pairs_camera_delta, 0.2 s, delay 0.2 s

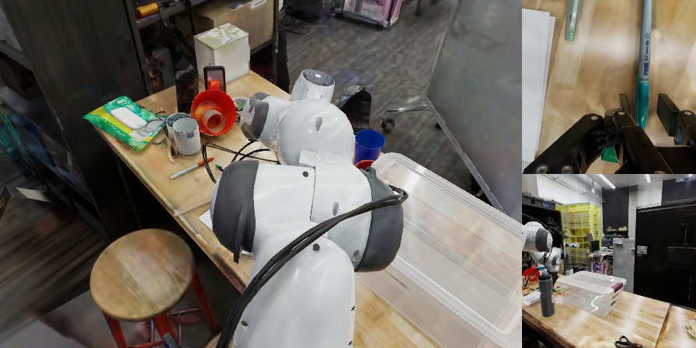R 55 6 1087, -20 61 77, 56 -57 60, 33. Camera 807, 0 -70 -71

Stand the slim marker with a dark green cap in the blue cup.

position x=-1 y=+5 z=+14 rotation rx=+1.0 ry=+0.4 rz=+0.1 grip=-1
